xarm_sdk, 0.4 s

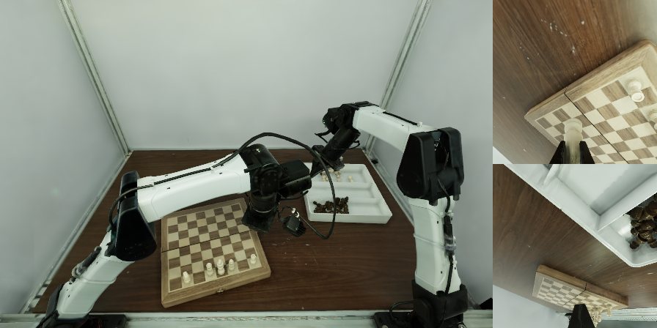R 401 -213 138, -6 47 -88, -79 -56 -25, 0. L 211 -31 141, 27 0 -96, -88 41 -25, 12. Camera -177 6 656, 78 0 -63, -1 -100 -1
right.set_servo_cartesian([400.7, -212.9, 137.6, -164.3, 24.2, -48.2])
right.set_gripper_position(0)
left.set_servo_cartesian([210.6, -30.7, 140.9, -165.5, 6.2, -113.7])
left.set_gripper_position(108)

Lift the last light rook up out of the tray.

right.set_servo_cartesian([448.1, -247.7, 125.9, -164.3, 16.7, -62.5])
left.set_servo_cartesian([160.1, 4.2, 136.4, -177.8, 1.5, -106.8])
left.set_gripper_position(0)
